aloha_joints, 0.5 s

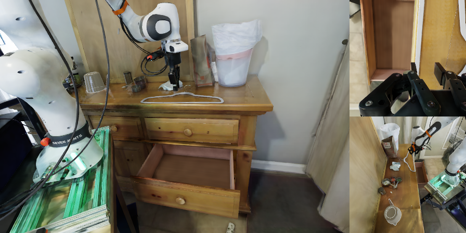R joints -9 1 32 -140 -2 142 56, 447 188 83, 1 1 -100, 52 85 2, 35. Camera 208 -583 347, 24 85 -46, 94 -32 -11
[-0.156, 0.019, 0.552, -2.445, -0.033, 2.483, 0.980, 0.40]

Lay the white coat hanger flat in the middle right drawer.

[-0.161, 0.040, 0.547, -2.428, -0.063, 2.468, 1.021, 0.40]
